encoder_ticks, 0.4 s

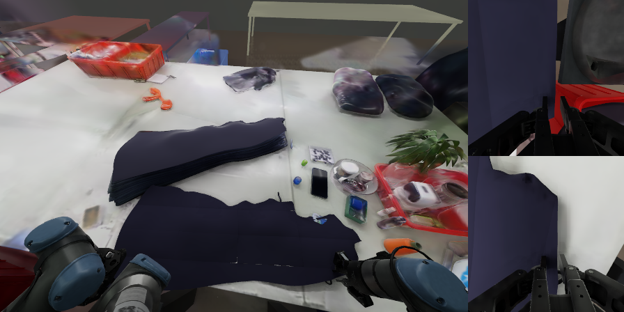R joints -69 -65 -158 -47 90 90, 241 -353 26, 0 0 -100, -94 -35 1, 21. L joints -24 -60 -159 -63 109 146, 97 414 26, -38 -5 -93, -92 -12 38, 20. Camera 215 9 680, 59 9 -80, 15 -99 0
1264,1304,254,1509,3068,3070,21,1779,1363,236,1337,3286,3709,20

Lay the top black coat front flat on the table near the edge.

1265,1366,285,1421,3068,3071,62,1778,1419,270,1246,3286,3708,62
